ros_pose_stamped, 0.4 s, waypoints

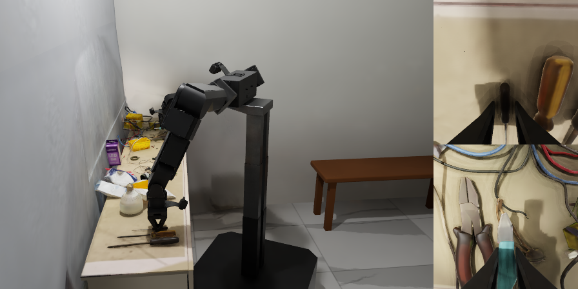R 660 -234 64, 32 7 -94, 72 -66 20, 19. L 154 666 12, 2 0 -100, -50 87 -1, 25. Base. Camera -533 1742 787, 37 -86 -34, -92 -39 0
right_pose: {position: {x: 0.6602, y: -0.2339, z: 0.0642}, orientation: {x: 0.897, y: 0.409, z: 0.164, w: 0.038}}
right_gripper: {position: 0.0195}
left_pose: {position: {x: 0.1540, y: 0.6658, z: 0.0123}, orientation: {x: -0.258, y: 0.966, z: -0.003, w: 0.008}}
left_gripper: {position: 0.0247}
base: {forward: 0.0000, left: 0.0000, turn_left: 0.000}

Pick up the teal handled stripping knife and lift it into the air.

right_pose: {position: {x: 0.6633, y: -0.2363, z: 0.0712}, orientation: {x: 0.897, y: 0.405, z: 0.171, w: 0.040}}
right_gripper: {position: 0.0000}
left_pose: {position: {x: 0.1519, y: 0.6662, z: 0.0132}, orientation: {x: -0.258, y: 0.966, z: -0.002, w: 0.007}}
left_gripper: {position: 0.0257}
